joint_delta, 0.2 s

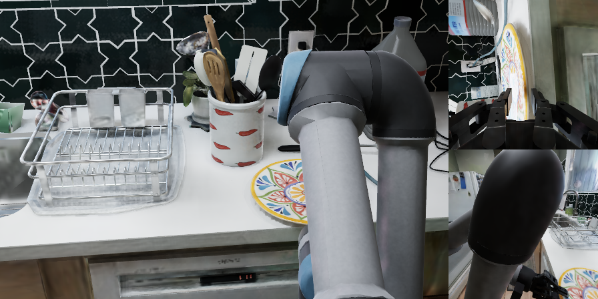R joints -253 -26 141 -276 -97 93, 428 237 25, 93 15 -32, -32 -5 -95, 28. Camera -444 169 694, 83 25 -50, 29 -96 0

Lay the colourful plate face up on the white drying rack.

R500497497503500499499
